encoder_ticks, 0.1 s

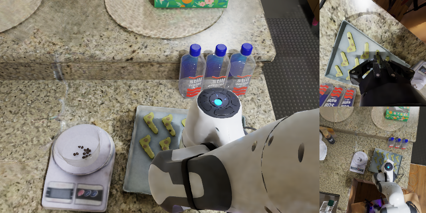R joints -3 -7 -3 -160 2 158 -12, 401 -42 27, 9 0 -100, -7 100 -1, 12. Camera 90 180 812, 55 -24 -80, -37 -93 2
2013,1964,2011,229,2074,3843,1914,12

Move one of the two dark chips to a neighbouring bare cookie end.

2018,1956,2008,208,2101,3873,1902,13
